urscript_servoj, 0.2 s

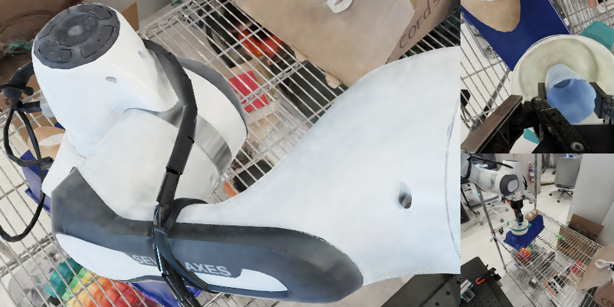R joints 29 32 -8 -97 3 129 -138, 625 257 204, 1 -2 -100, -36 -93 1, 50. Camera 337 332 855, 38 -28 -88, -60 -80 0
servoj([0.5143, 0.5645, -0.1350, -1.7001, 0.0568, 2.2551, -2.4140])
rq_move(112)

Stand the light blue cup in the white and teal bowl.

servoj([0.4981, 0.5704, -0.1229, -1.7064, 0.0719, 2.2678, -2.4510])
rq_move(228)
